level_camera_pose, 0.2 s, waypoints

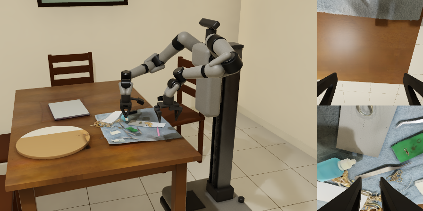R -198 755 1898, -3 100 3, 6 4 -100, 25. L 48 675 1631, -2 100 -1, 94 2 35, 89. Camera 819, 0 34 94, 100 0 0
R451689724497600503506504400025 L512669658498600499594502535089

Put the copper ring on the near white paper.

R440689719498600502510502401024
